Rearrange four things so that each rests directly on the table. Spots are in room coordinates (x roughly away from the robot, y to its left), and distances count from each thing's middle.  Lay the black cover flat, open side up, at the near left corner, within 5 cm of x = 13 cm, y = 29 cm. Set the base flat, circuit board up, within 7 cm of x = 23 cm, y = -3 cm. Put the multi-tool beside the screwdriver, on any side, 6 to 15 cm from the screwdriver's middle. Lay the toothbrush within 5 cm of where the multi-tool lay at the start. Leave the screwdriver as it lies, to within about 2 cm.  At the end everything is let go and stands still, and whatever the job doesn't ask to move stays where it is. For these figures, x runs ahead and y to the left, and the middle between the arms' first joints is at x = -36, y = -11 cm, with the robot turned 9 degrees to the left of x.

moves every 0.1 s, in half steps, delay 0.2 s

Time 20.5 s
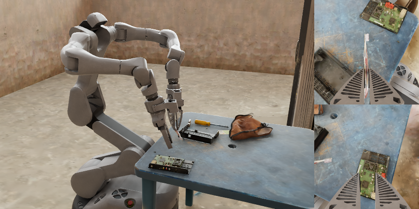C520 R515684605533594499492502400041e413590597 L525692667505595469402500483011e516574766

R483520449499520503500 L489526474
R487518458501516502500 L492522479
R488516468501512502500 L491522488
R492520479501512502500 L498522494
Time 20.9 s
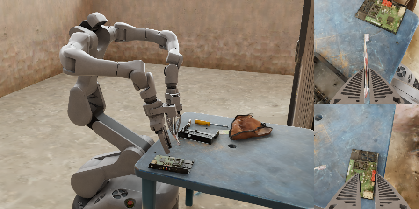C520 R512687596532595494480501402041e411591597 L523698664504595469401499484011e515575762

R495522485500510500500 L499522498
R494524489498508501500 L498522501
R493522492499506503500 L498518501
R494518496501504502500 L500516500
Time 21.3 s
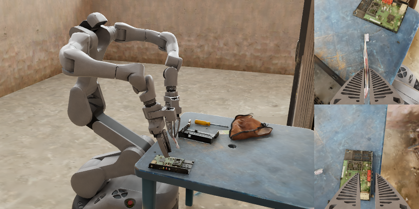C520 R512689592531595491473500404041e410592597 L523701663505595469401500484011e515577760

R498516494501504502500 L500514500
R498516494500506500500 L500514500
R497516497 L497514499
R495516498501504502500 L497512499
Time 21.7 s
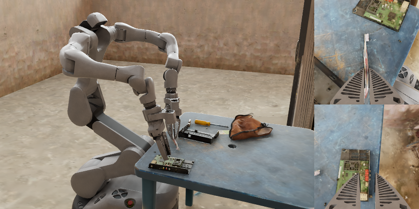C520 R511691591530595491470500404041e410592597 L523703663505595469401500484011e515578759

R495512498 L500508500
R498508501 L500506500
R496508501 L500504500
R498508501 L500504500
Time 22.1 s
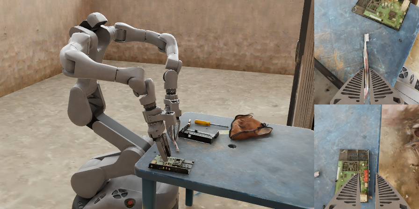C520 R511692590530595490469500405041e410593597 L523704663505595469401500484011e515579759

R500506500 L500504500
hold
hold
hold
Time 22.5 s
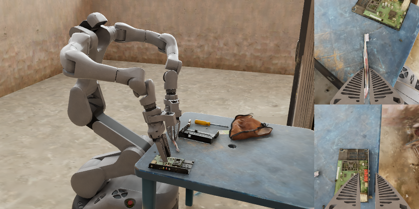C520 R511693590529595490469500405041e411593597 L523705663505595469401500484011e515579759

hold
L500500500500502500517
L500500500500502500517
L502500499500500500515
L502498499
hold
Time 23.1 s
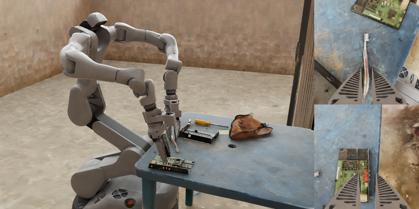C520 R511694590529595490469500405041e411593597 L522705663504595469401500485026e515579759

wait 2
L500480500
L500460500
L503442503499492498500
L508436504499484498500
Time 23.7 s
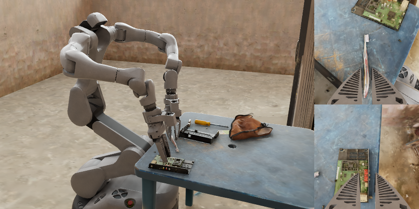C520 R511694590529595490469500405041e411593597 L522702663504595469401499485026e515578760

L519442506497472497500
L531450508497464497500
L543466508495462498500
L553476506494460496500
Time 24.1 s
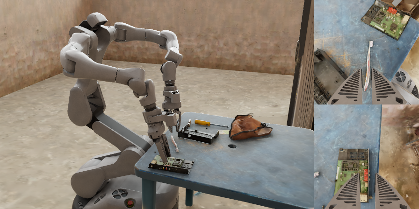C520 R511694590529595490469500405041e411593597 L526690664512594469406501467026e516575764

L556490507494460496505
L551500507495460498505
L550506508495460498505
L550510508495460498500
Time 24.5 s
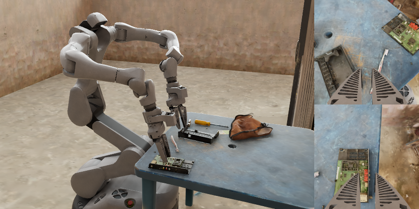C520 R511694590529595490469500405041e411593597 L537687665523593471418502442030e516575767

L529510504496476499500e499484492
L523510504496480501500e500474487
L535492498495478498500
L534498500497478497500
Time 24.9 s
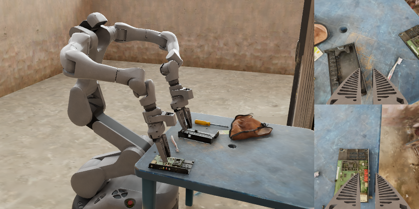C520 R511694590529595490469500405041e411593597 L544689667530592474432501427032e516577766

L520506503497484499500
L509512501498486501500e497480480
L507514502498486501500e496472476
L516496492497490497500
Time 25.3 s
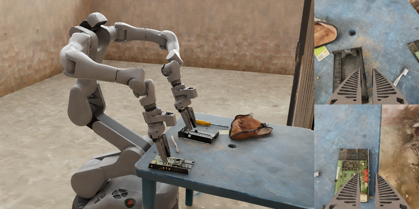C520 R511694590529595490469500405041e411593597 L549691668534591477442501419032e516575764

L512498493497492497500
L506508500498490501500
L506512504500490500500e494478477
L503514503500490500500e492470471
